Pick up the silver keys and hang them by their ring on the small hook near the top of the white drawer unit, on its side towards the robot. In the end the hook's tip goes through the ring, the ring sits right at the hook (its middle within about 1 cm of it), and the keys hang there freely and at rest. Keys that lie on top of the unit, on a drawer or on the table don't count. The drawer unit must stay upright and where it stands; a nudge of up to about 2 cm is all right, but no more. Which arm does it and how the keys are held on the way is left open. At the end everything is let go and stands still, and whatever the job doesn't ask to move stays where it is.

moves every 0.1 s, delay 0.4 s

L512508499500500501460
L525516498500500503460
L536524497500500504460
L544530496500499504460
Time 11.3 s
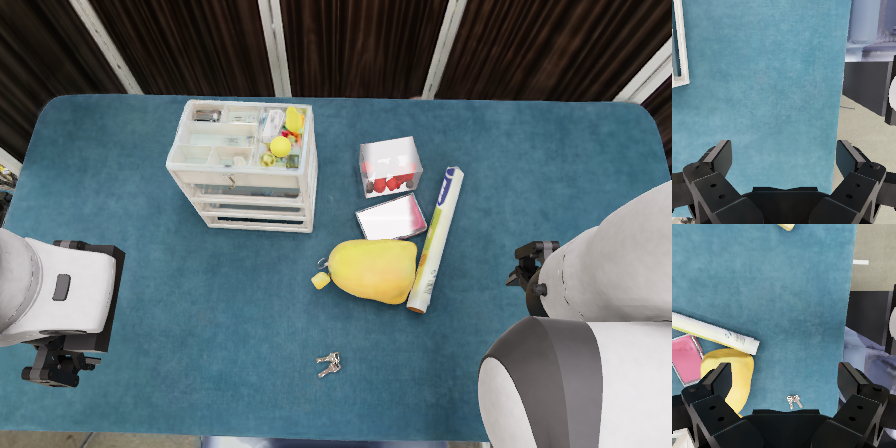C569 R552639270500600499500499400085e552553152 L427637270497600500498500400085e426554151

L546534496500498503466
L544534496500498503475
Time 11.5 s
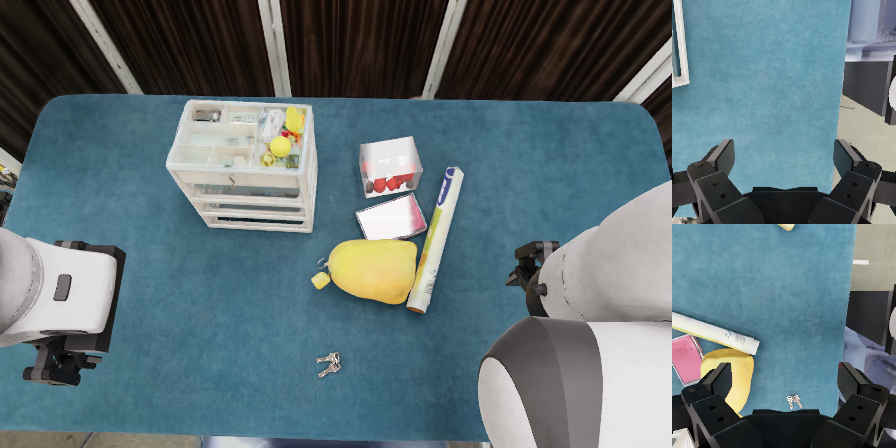C569 R552639270500600499500499400085e552553152 L428637270497600500498500400076e426554151

L543534497499498503485
L543534497499498503495
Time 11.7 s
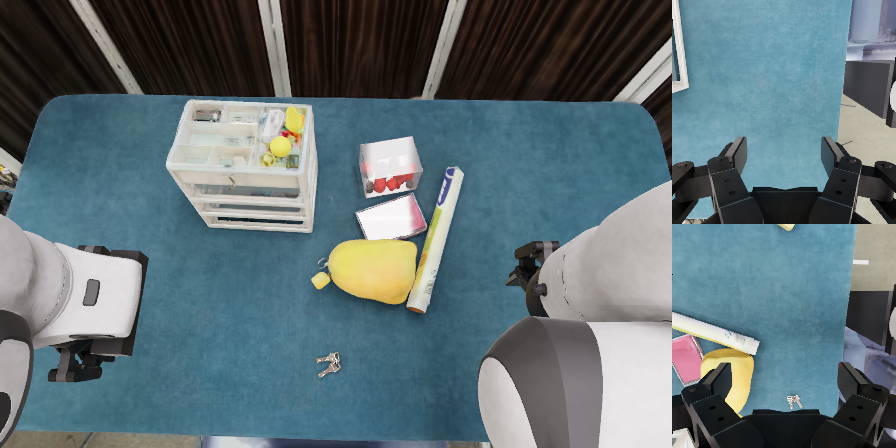C569 R552639270500600499500499400085e552553152 L432639269494600501497501400056e427554151

L543533497499498503500
L544534497499498503500
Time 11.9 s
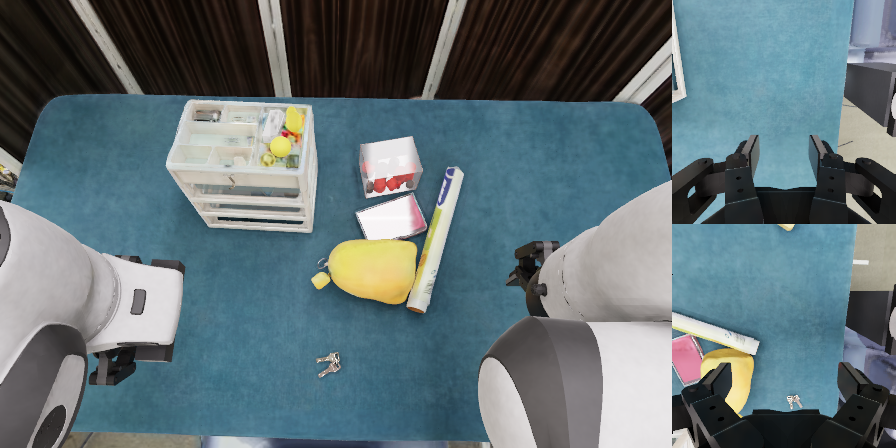C569 R552639270500600499500499400085e552553152 L439643269492600501497501400037e427554152

L544534497499497503500
L544534497499497503500
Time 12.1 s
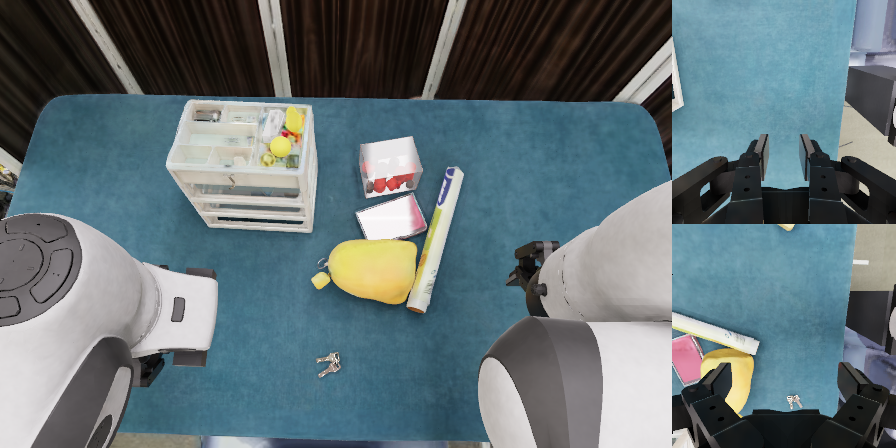C569 R552639270500600499500499400085e552553152 L445647268490599501497501400027e427553153

L544534497499497503500
L545535497498498503500
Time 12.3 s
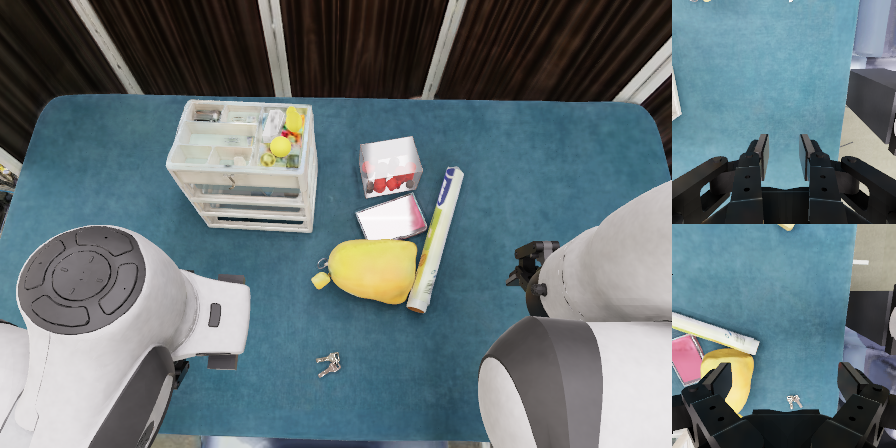C569 R552639270500600499500499400085e552553152 L451651267487599502497501400027e428552156

L545534498498498503500
L545535499498498503500
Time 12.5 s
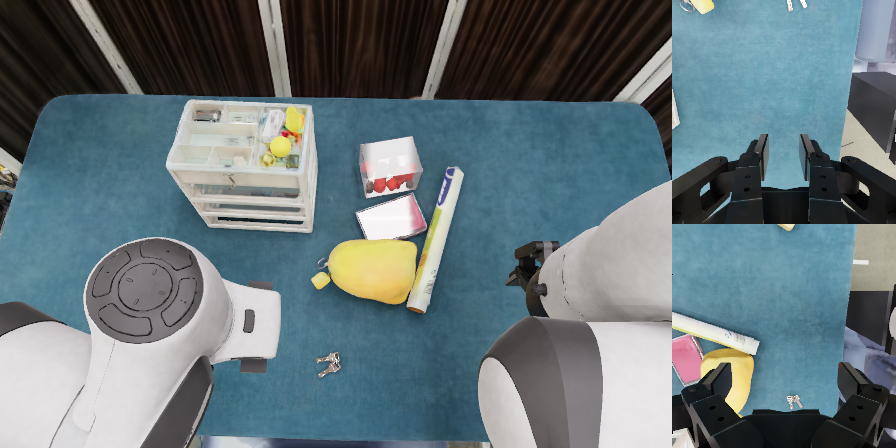C569 R552639270500600499500499400085e552553152 L456655267485599502497501400027e429550159

L545536500498498504500
L543536501498498504500
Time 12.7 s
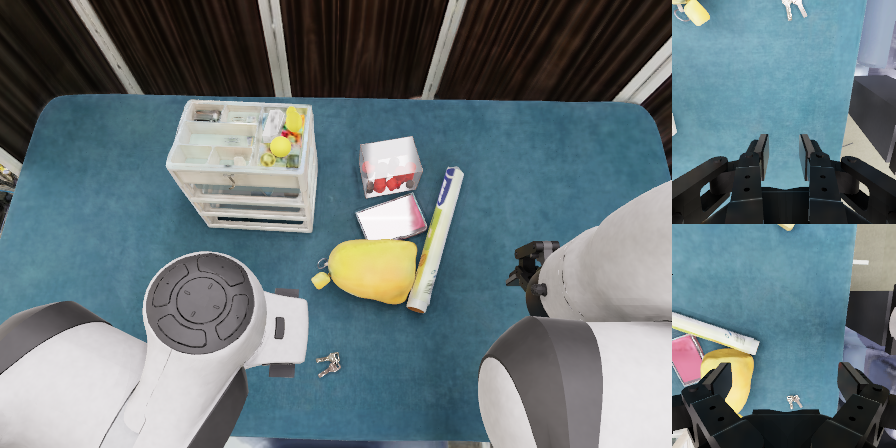C569 R552639270500600499500499400085e552553152 L462659266483598502497502400027e431549163

L541539502498498504500
L539541503498498503500
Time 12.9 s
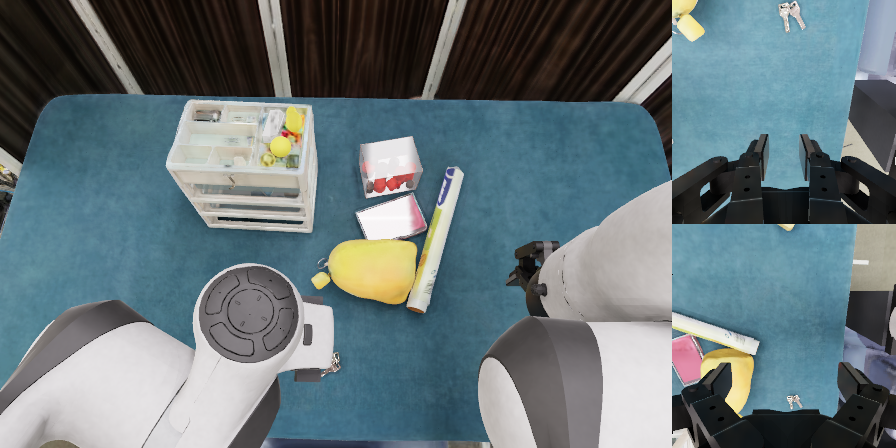C569 R552639270500600499500499400085e552553152 L468663265481598502497502400027e433548167

L537543504498498503500
L535546504498497503500
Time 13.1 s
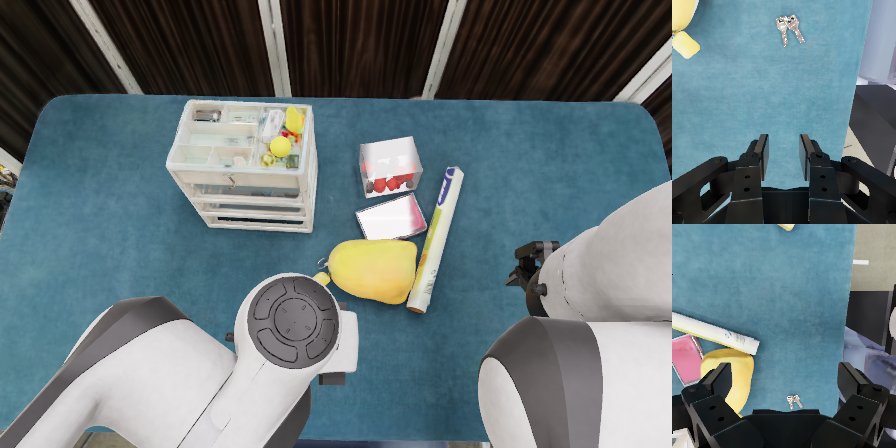C569 R552639270500600499500499400085e552553152 L474668264479598502498502400027e435547173

L533548503498497502500
L531548503497497502500
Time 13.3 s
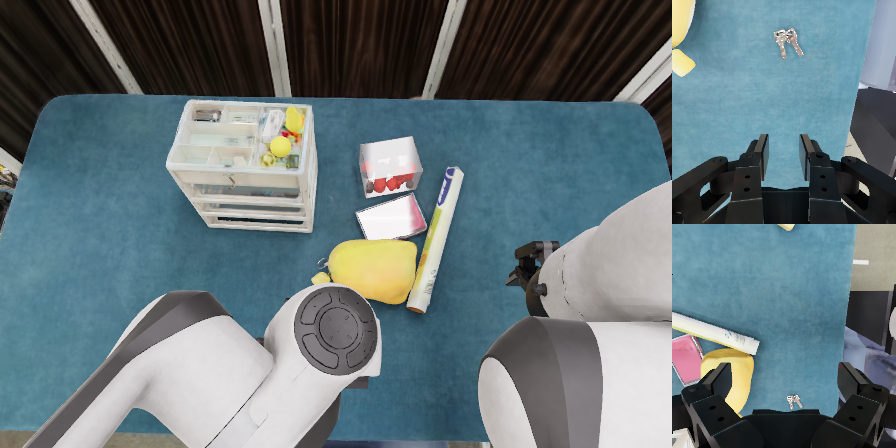C569 R552639270500600499500499400085e552553152 L479672263477597502497502400027e437546180

L525539503497497501500
L522534503497497500500
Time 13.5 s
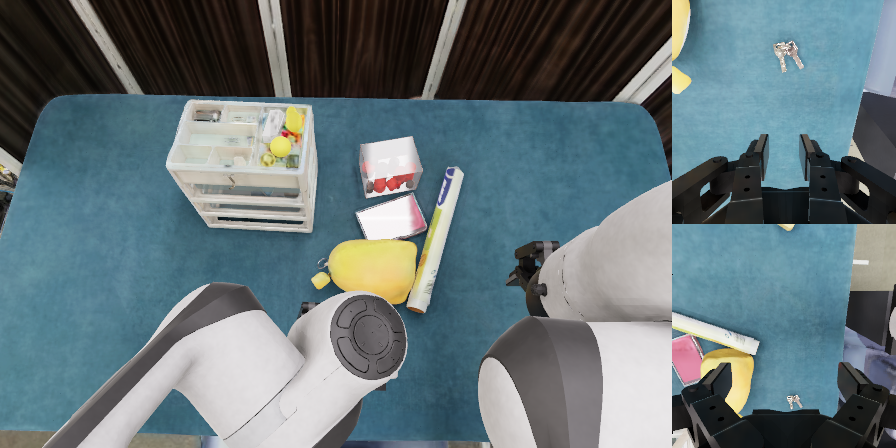C569 R552639270500600499500499400085e552553152 L484677263474597503497502400027e439546187

L520530503498497500500
L518526502
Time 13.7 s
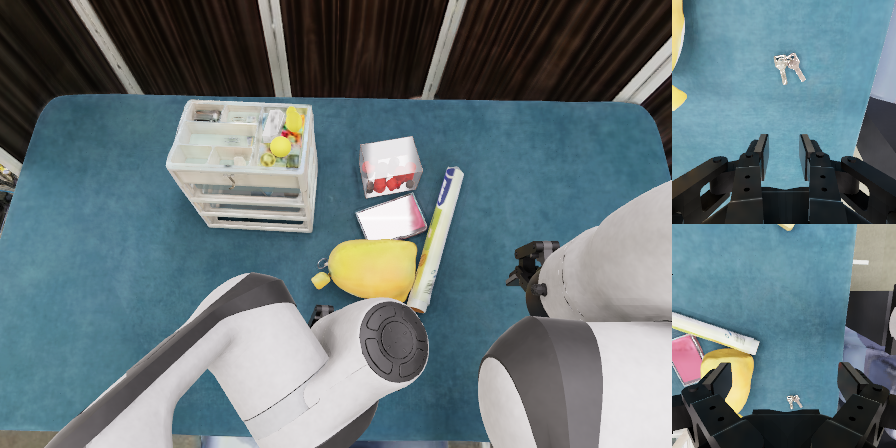C569 R552639270500600499500499400085e552553152 L487683263472596503497503400027e440547196

L516524501
L515521500499499501500
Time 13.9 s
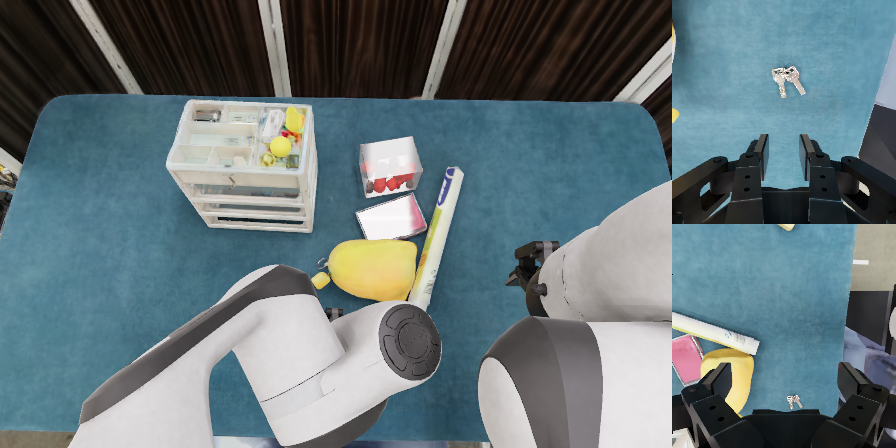C569 R552639270500600499500499400085e552553152 L490688263471596502498501400027e441548204

L513519501
L511517501
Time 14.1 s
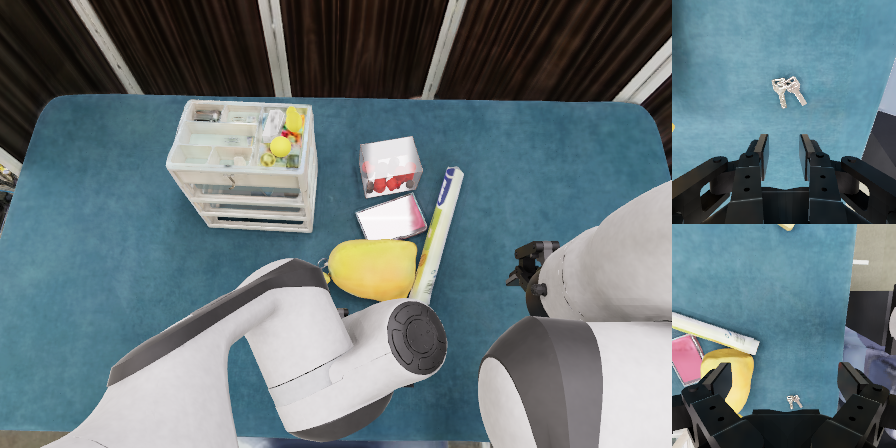C569 R552639270500600499500499400085e552553152 L492691263471596501498501400027e442550210

L509516502
L508516502
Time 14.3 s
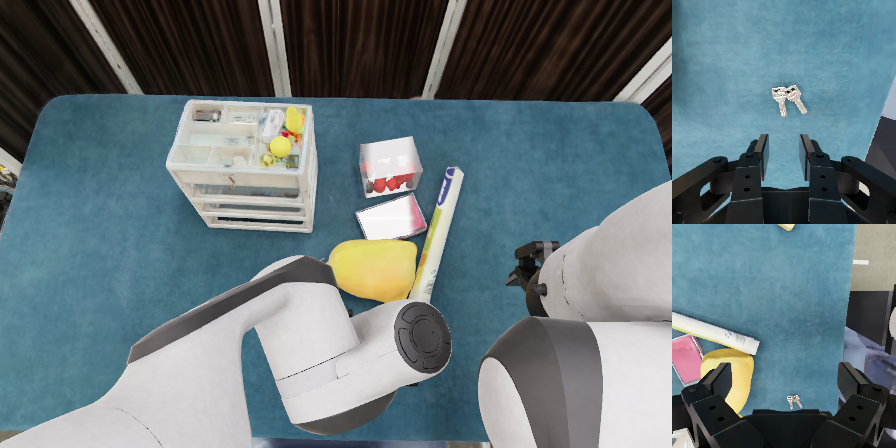C569 R552639270500600499500499400085e552553152 L494694263471596501499501400027e442551214

L507515502
L506513502
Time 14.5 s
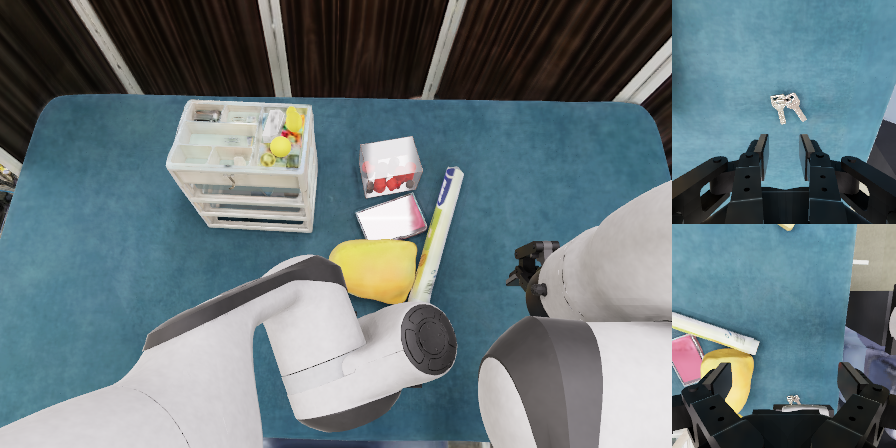C569 R552639270500600499500499400085e552553152 L495696263470596501498500400027e443552217

L504510501
L503508502
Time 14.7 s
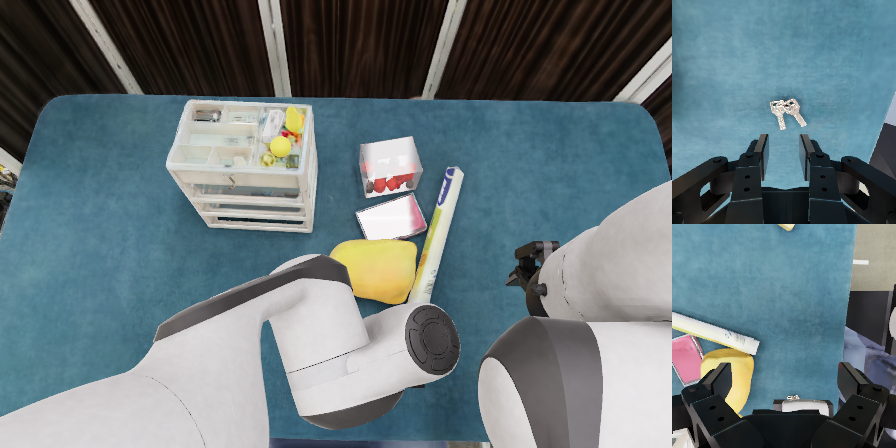C569 R552639270500600499500499400085e552553152 L496697263470595501498500400027e444553219

L503507502
L503506502
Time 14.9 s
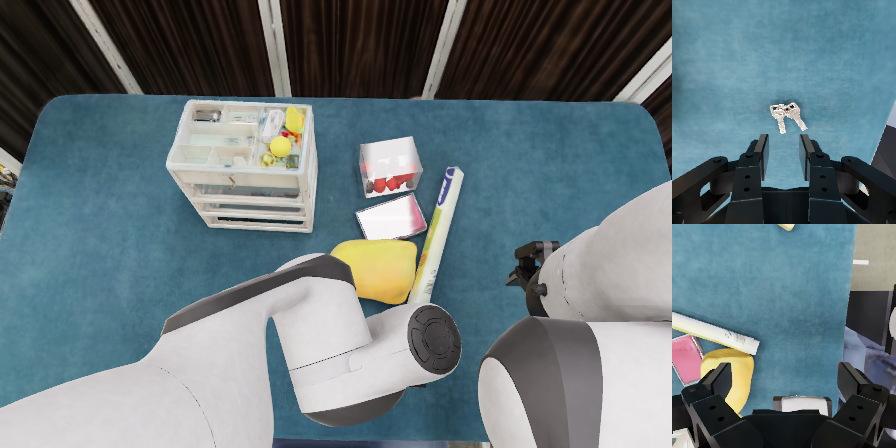C569 R552639270500600499500499400085e552553152 L497698263470595501498500400027e444554220

L503506502
L502506501
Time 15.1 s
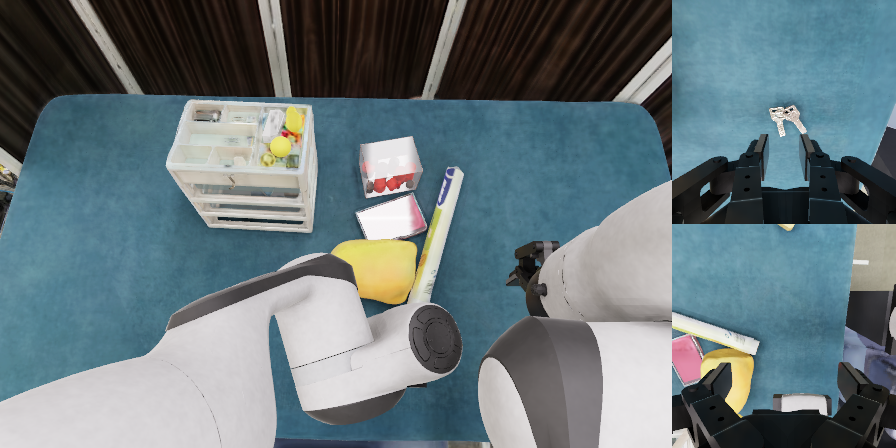C569 R552639270500600499500499400085e552553152 L497699263470595500498500400027e444554221

L502505501
L501503500
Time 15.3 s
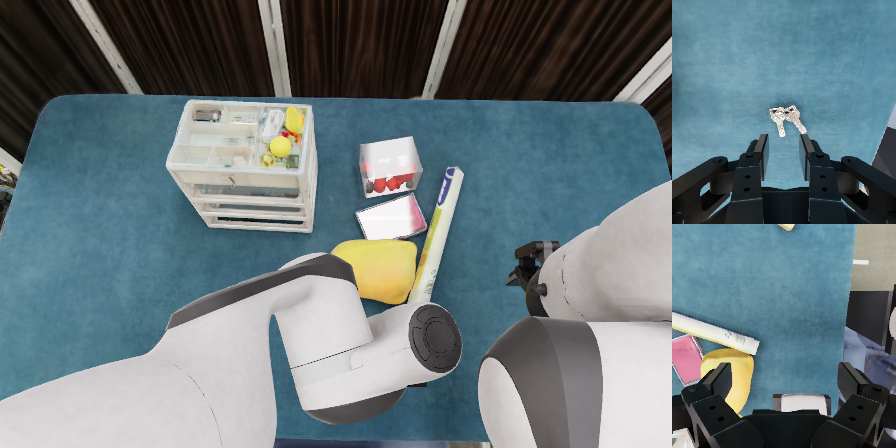C569 R552639270500600499500499400085e552553152 L497699263470595500499500400027e444554221

hold
hold
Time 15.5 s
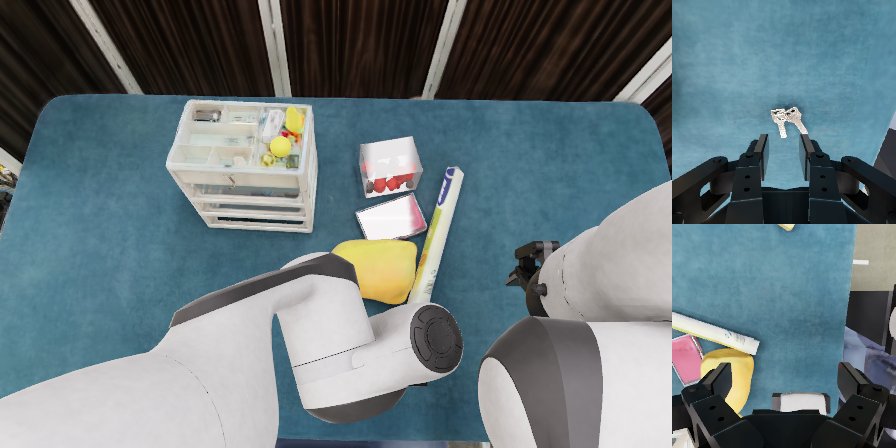C569 R552639270500600499500499400085e552553152 L498699263470595500499500400027e445555222

L499498500
L499498500
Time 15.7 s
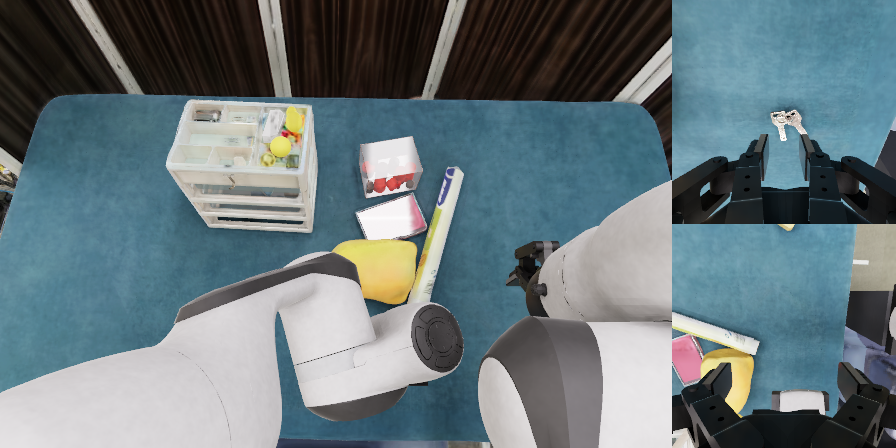C569 R552639270500600499500499400085e552553152 L498700263470595500499500400027e445555223

L499498500
L499498500
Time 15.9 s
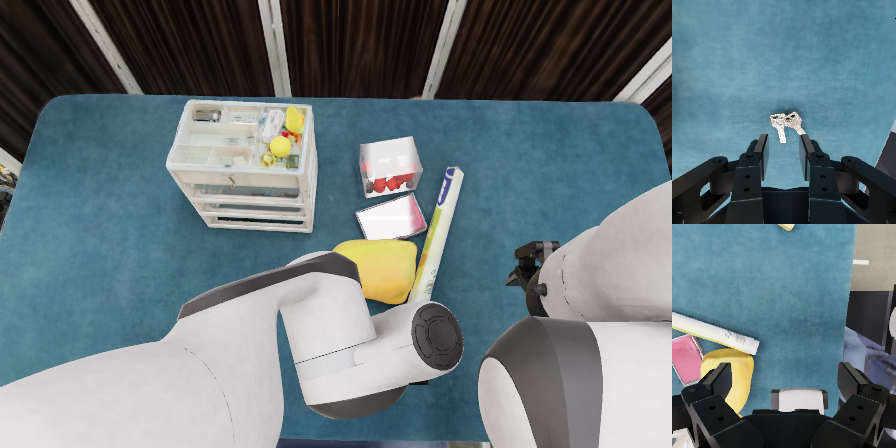C569 R552639270500600499500499400085e552553152 L498701263470595500500500400027e445556224

L499498500
L499498500
L499498500
L499498500
L499498500
L499498500
L499498500
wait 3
L498500499
L498500498
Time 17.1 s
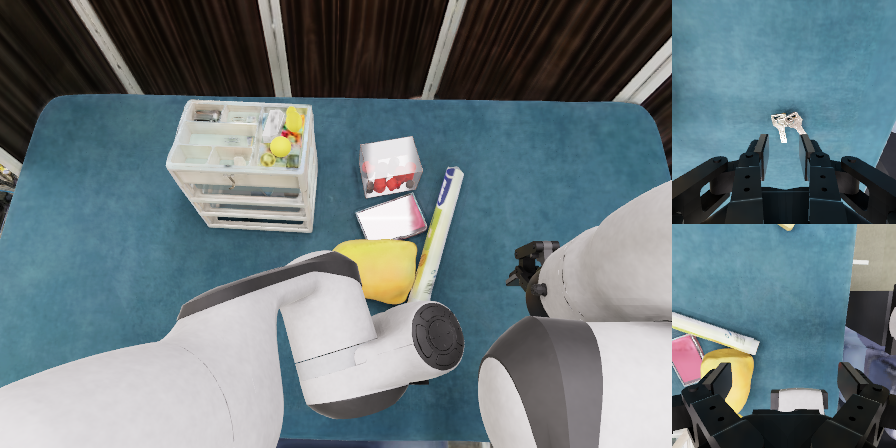C569 R552639270500600499500499400085e552553152 L498701264470595500500500400027e445555223

L498500498
L500509498500499501500
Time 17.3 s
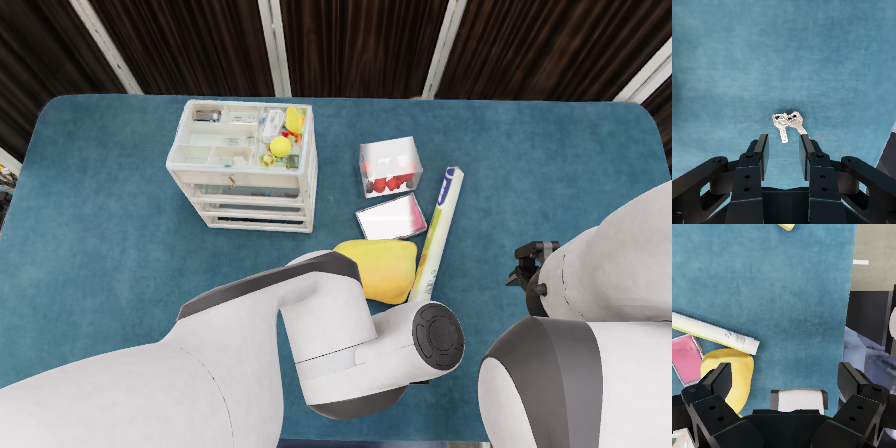C569 R552639270500600499500499400085e552553152 L498700264470595500500500400027e445555223

L502515497
L503517497
L504520497
L505522498
L505519500
L506519501
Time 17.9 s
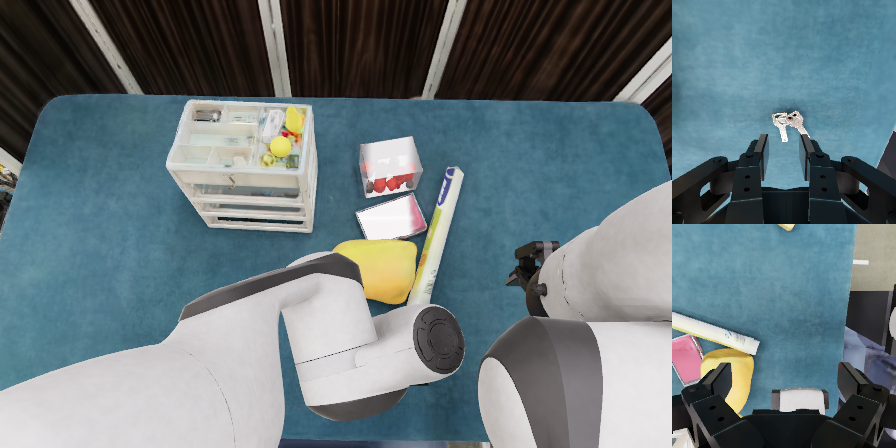C569 R552639270500600499500499400085e552553152 L498701264469595501499501400027e445556223

L508519503499498498500
L509518504499498497500
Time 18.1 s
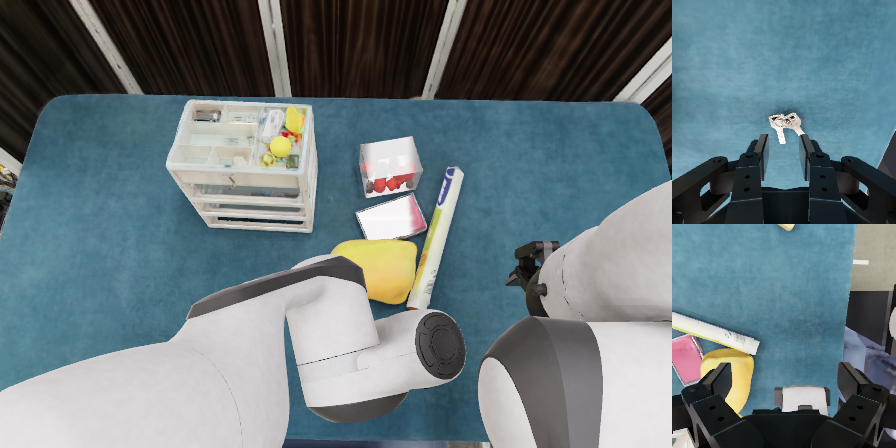C569 R552639270500600499500499400085e552553152 L498703263468595502499501400027e446556224

L510518504499498497500
L510519503499499497500
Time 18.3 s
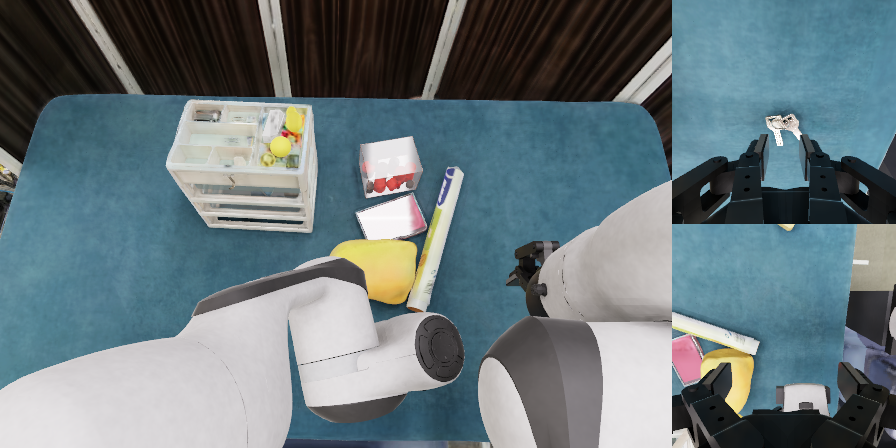C569 R552639270500600499500499400085e552553152 L497704262467594501499501400027e447557225

L510518503499499497500
L510516503499499497500
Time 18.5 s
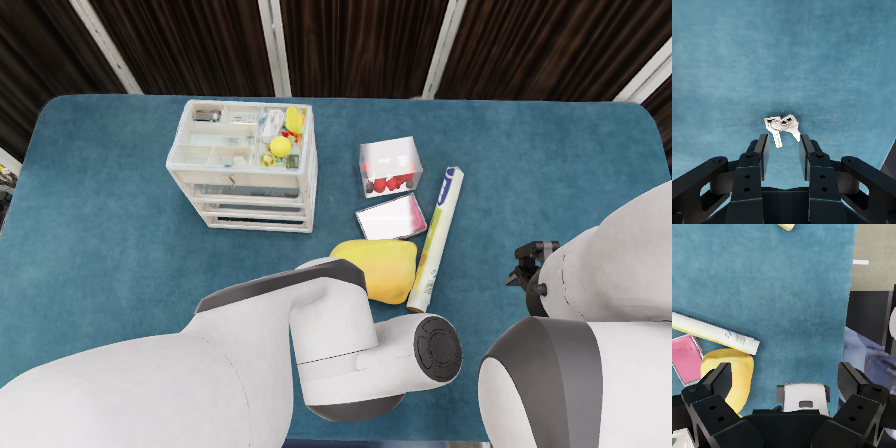C569 R552639270500600499500499400085e552553152 L497705262467594501499501400027e447558226

L510513503499498498500
L510511504499498498500
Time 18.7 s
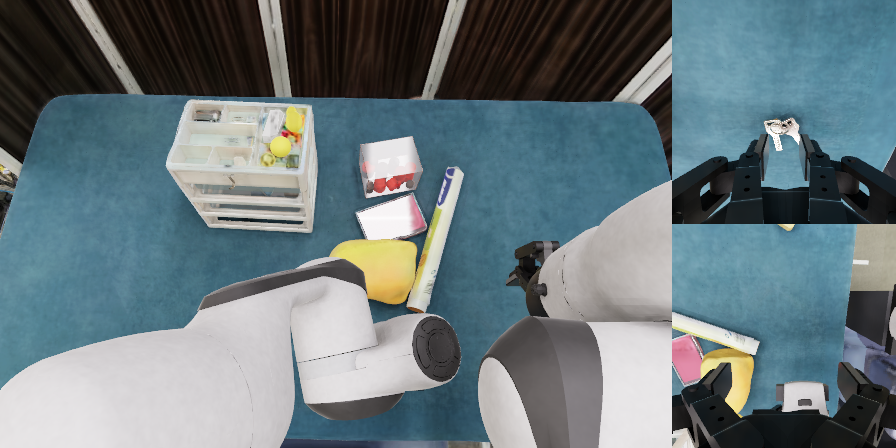C569 R552639270500600499500499400085e552553152 L497707262467594501500501400027e447558227

L510510504
L509509504
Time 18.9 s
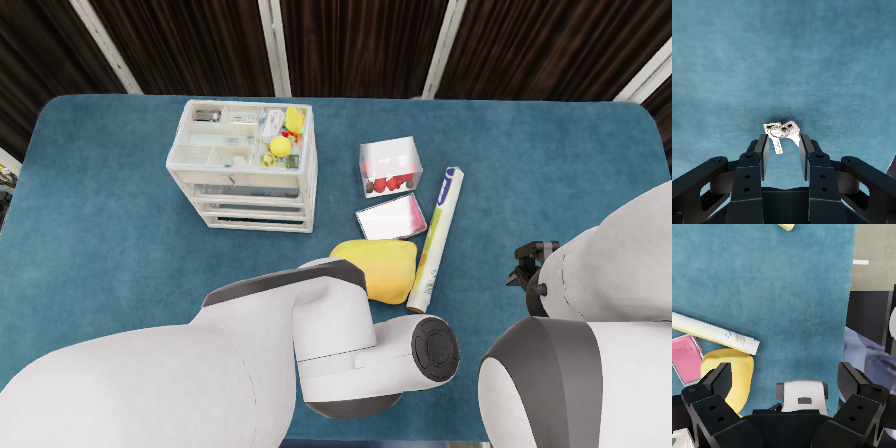C569 R552639270500600499500499400085e552553152 L497708262467594501499501400027e447559228

L507509503
L505507502
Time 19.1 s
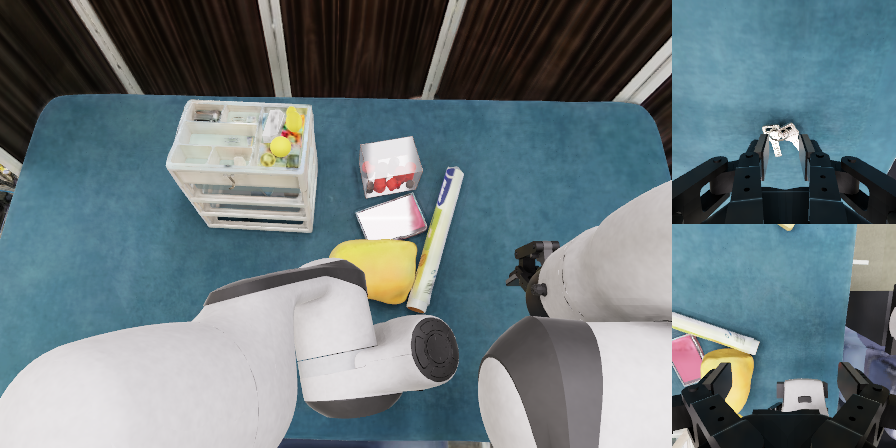C569 R552639270500600499500499400085e552553152 L497708262467594501500501400027e448559229

L503505501
L502501500
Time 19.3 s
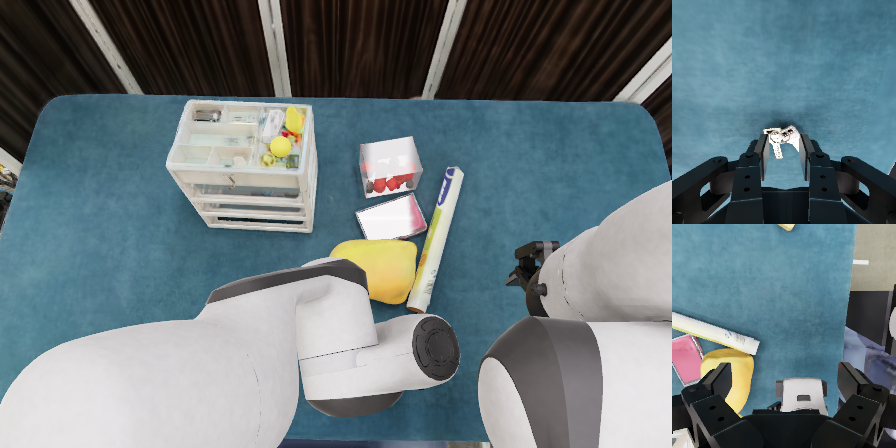C569 R552639270500600499500499400085e552553152 L497709262467595501500501400027e448560229

hold
L500497500
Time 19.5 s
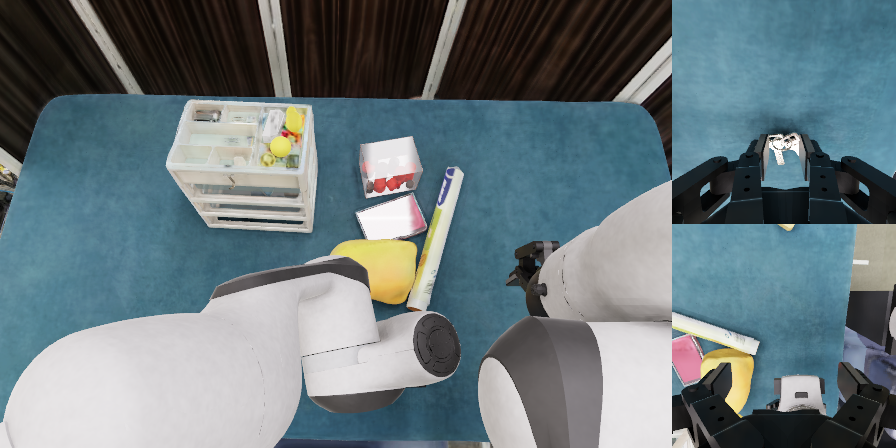C569 R552639270500600499500499400085e552553152 L498710263468595500501500400027e448561231

L499497500
L499497500
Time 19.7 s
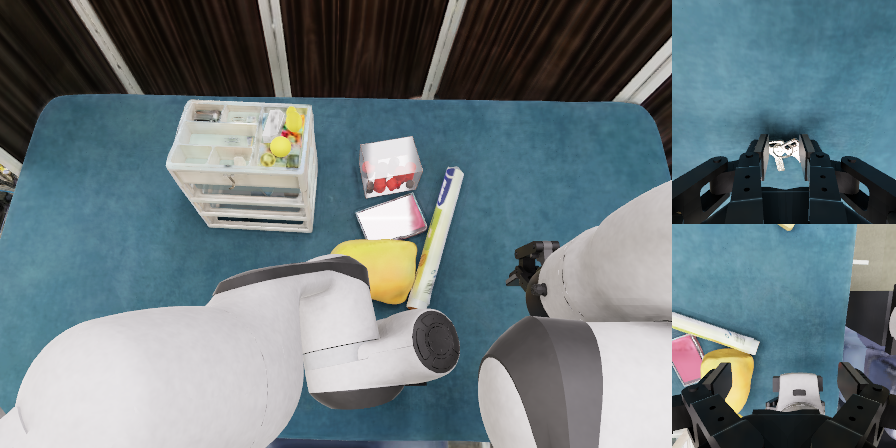C569 R552639270500600499500499400085e552553152 L499711263469595499501500400027e449562232

L498497500
L498497500
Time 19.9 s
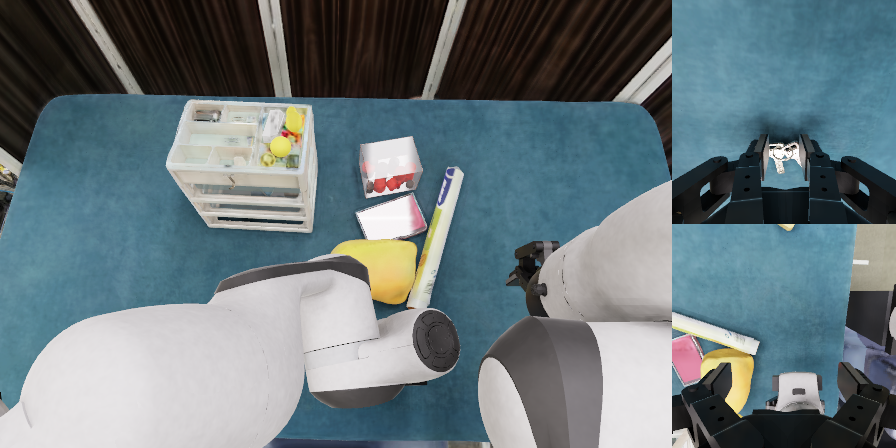C569 R552639270500600499500499400085e552553152 L499712263469595499501500400027e449562232

L498497500
L498497500
L498497500
L498498499
L498498499
L498499498
L498500497
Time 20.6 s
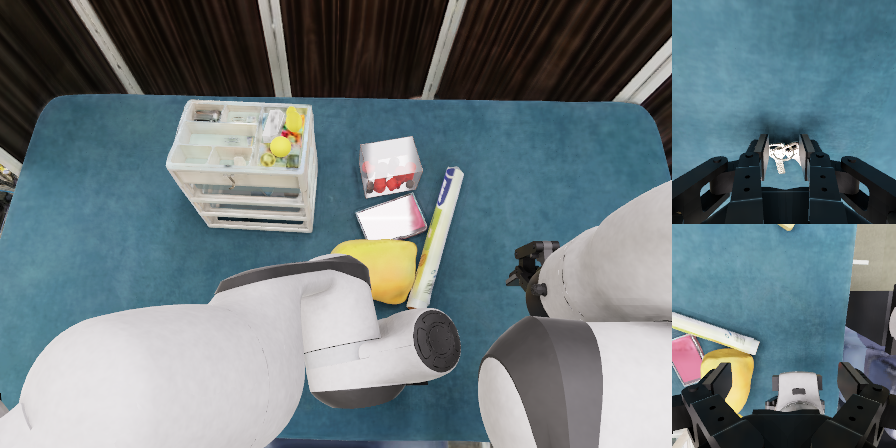C569 R552639270500600499500499400085e552553152 L499711263469595499501500400027e449562232

L498500497
L499500498
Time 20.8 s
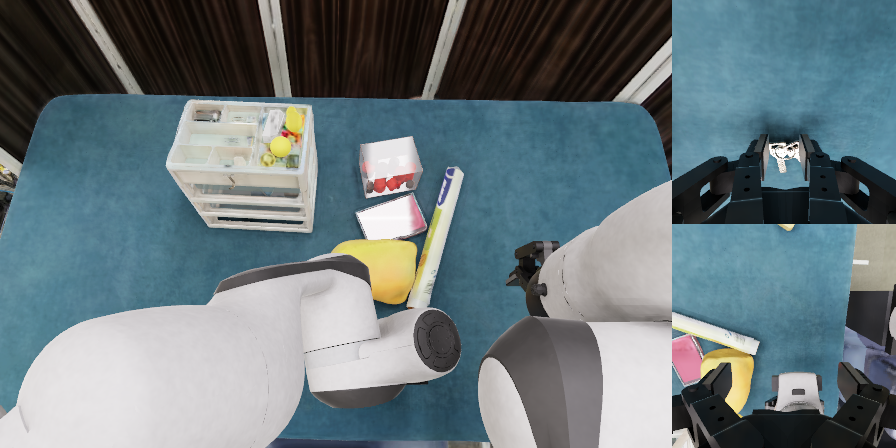C569 R552639270500600499500499400085e552553152 L500711263469595500501500400027e449562232

hold
hold
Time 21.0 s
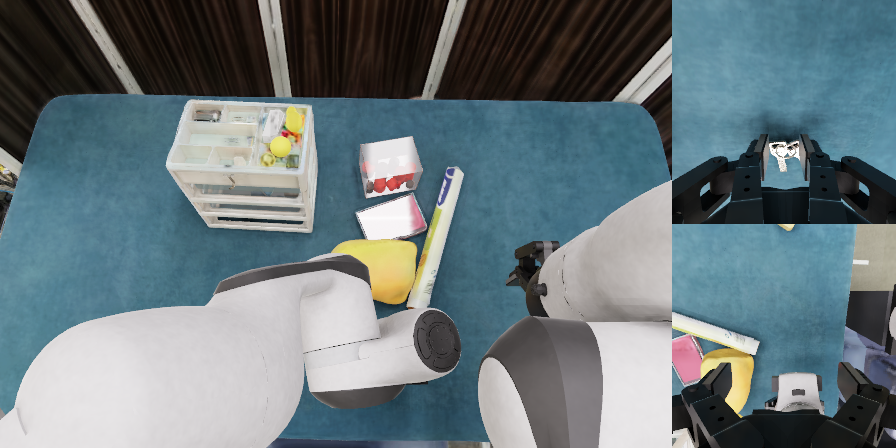C569 R552639270500600499500499400085e552553152 L499711263469595500501500400027e449561232

hold
L501500500500500499473
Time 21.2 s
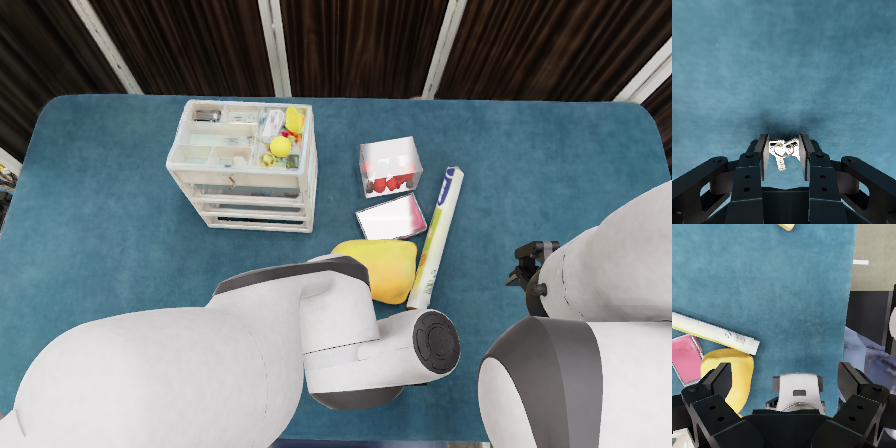C569 R552639270500600499500499400085e552553152 L499711263469595500501500400027e449561232

L501500500500500499473
L501500500500500499477
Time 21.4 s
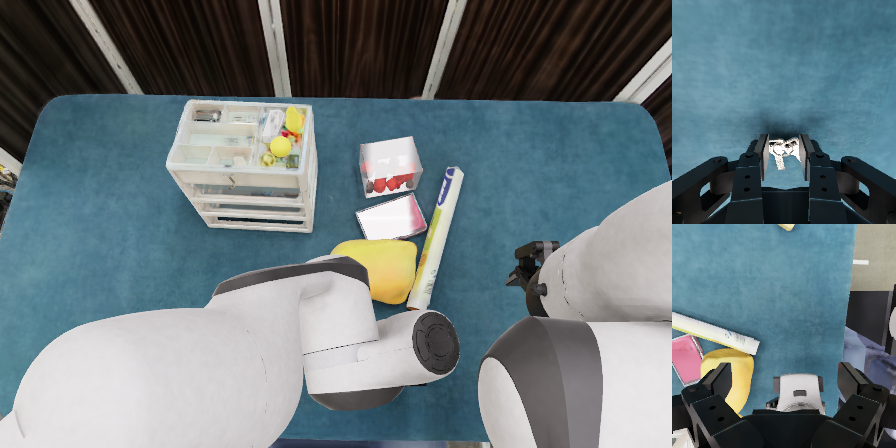C569 R552639270500600499500499400085e552553152 L499711263469595500501500400027e449561231

L500501499499500500482
L500501499499500500482
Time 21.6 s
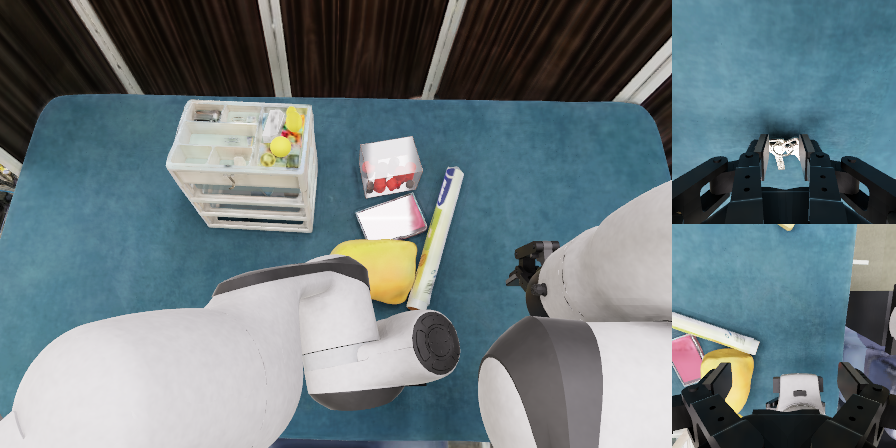C569 R552639270500600499500499400085e552553152 L499711263469595500501500400025e449561231

L500501500499500500482
hold
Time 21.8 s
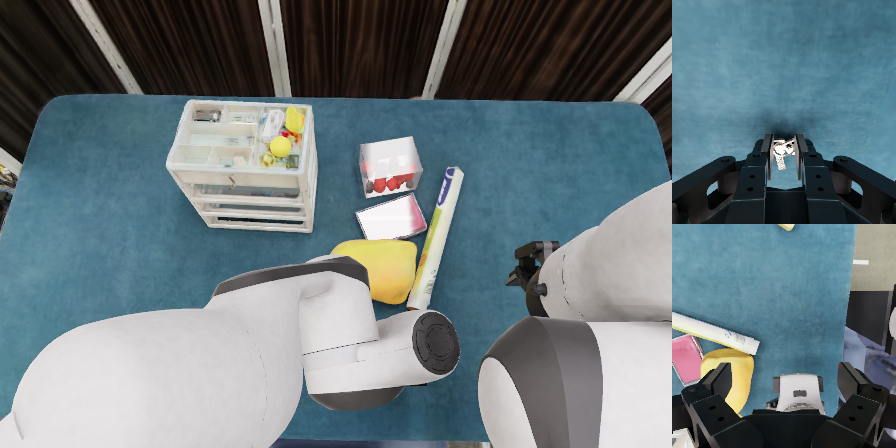C569 R552639270500600499500499400085e552553152 L499711263469595500501501400018e449561231

hold
hold
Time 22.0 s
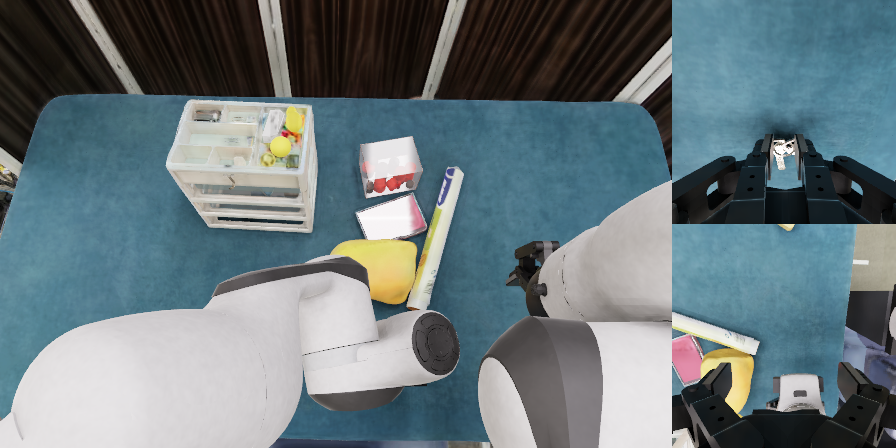C569 R552639270500600499500499400085e552553152 L499711263469595500501501400018e449561231

hold
L502489500499502500490
L504477500500504500490
L504466501500507500490
L501458503501508501490
L492456506501509502490
L484457507501510503490
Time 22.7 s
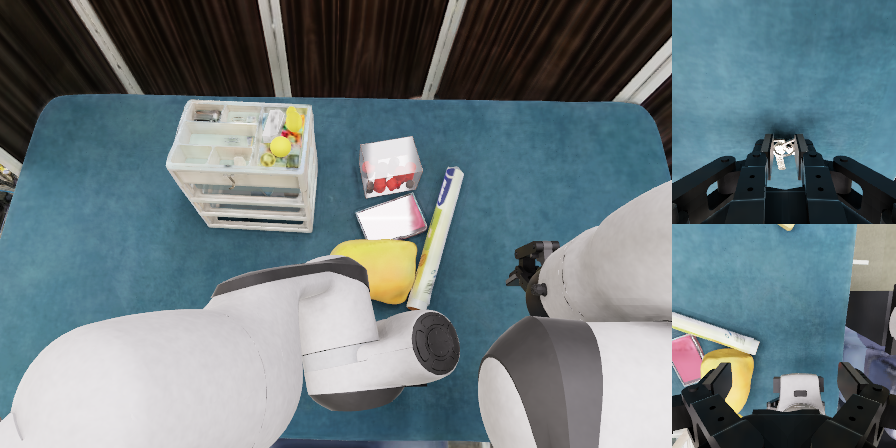C569 R552639270500600499500499400085e552553152 L499710263470595500501500400018e448561231

L479464508501515503490
L477470507501520503490
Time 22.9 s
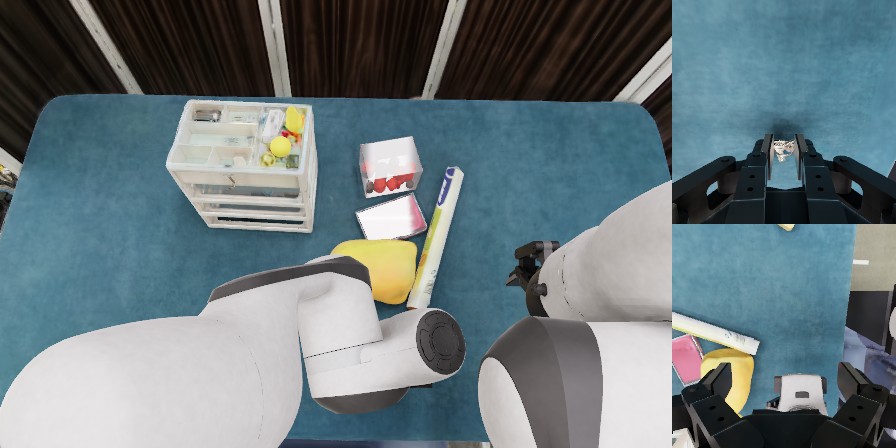C569 R552639270500600499500499400085e552553152 L502707263471596500498499400018e448559229

L476474506500524503490
L477476506500526502490
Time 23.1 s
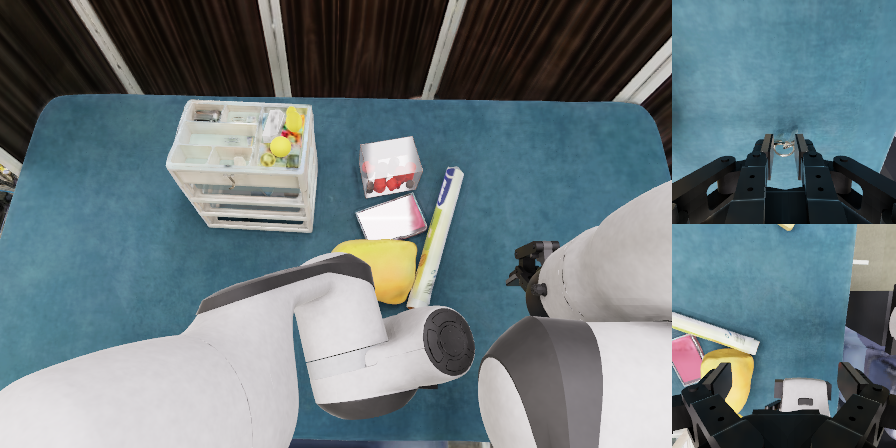C569 R552639270500600499500499400085e552553152 L502701264471596502494500400018e446556224

L477476507501527501490
L477476509501528500490
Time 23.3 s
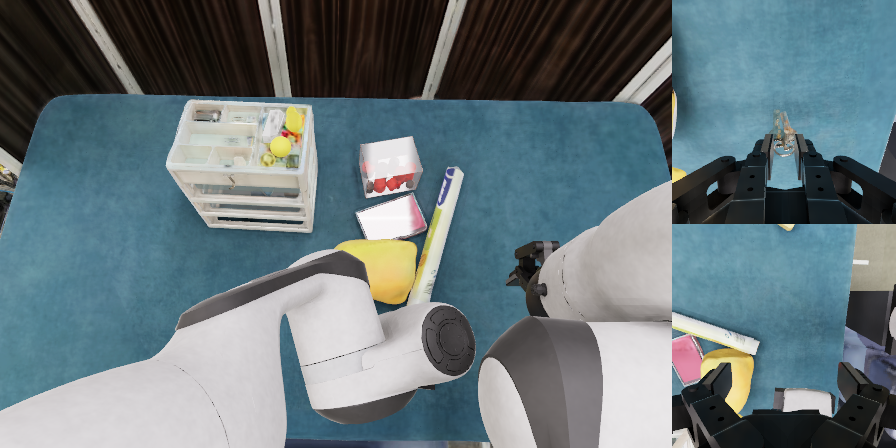C569 R552639270500600499500499400085e552553152 L500696265471596504487500401018e445554219

L475475510501528500490
L473474511502528501490
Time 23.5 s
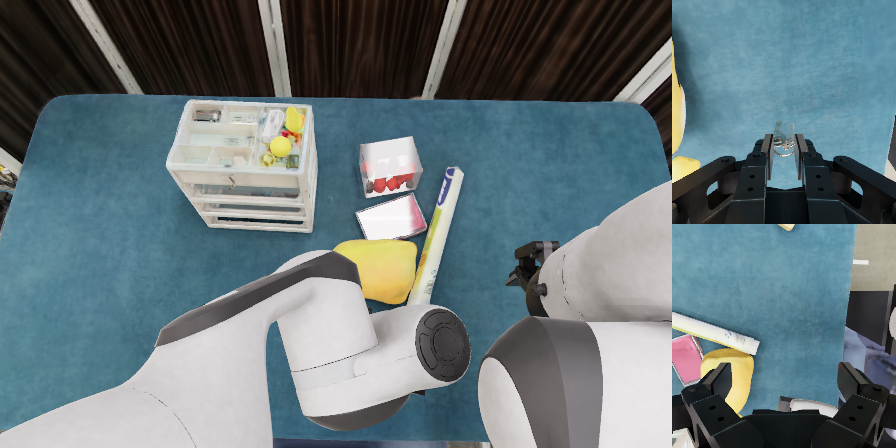C569 R552639270500600499500499400085e552553152 L498693266470595507479500402018e444552216

L473474512502528501490
L472475512502527501490
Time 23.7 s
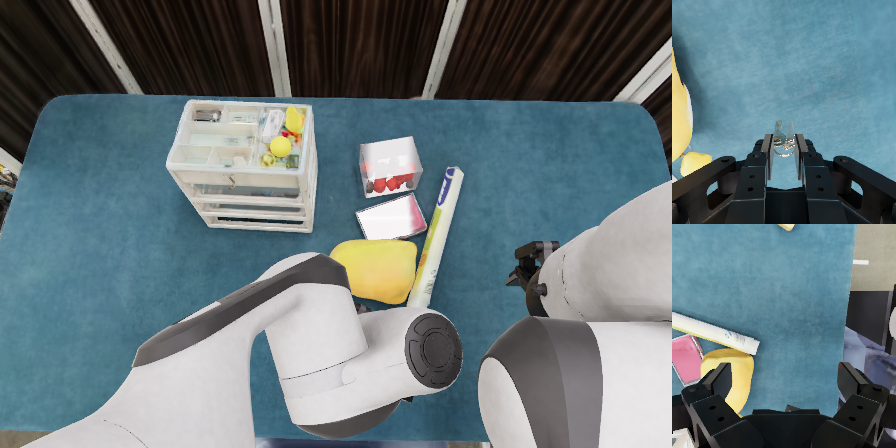C569 R552639270500600499500499400085e552553152 L496690268471595510466499406018e443550212

L473476513502527500490
L473477514502527500490
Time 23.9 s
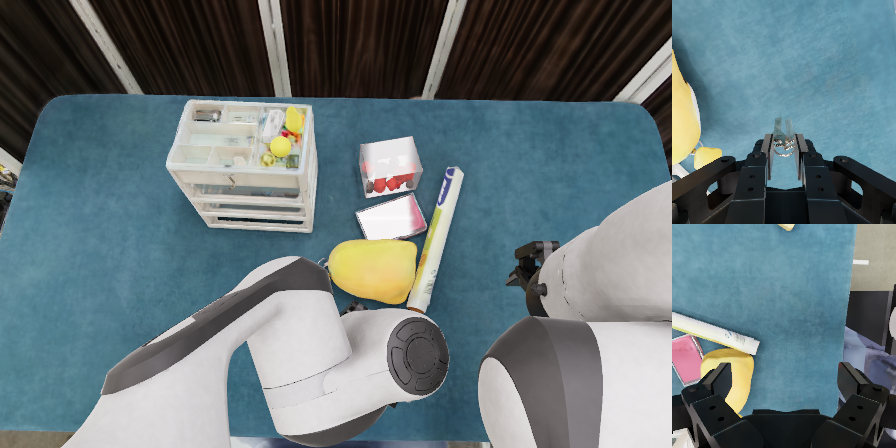C569 R552639270500600499500499400085e552553152 L492687270473595514451499413018e441548205

L474477515502527500490
L475478515502528500490
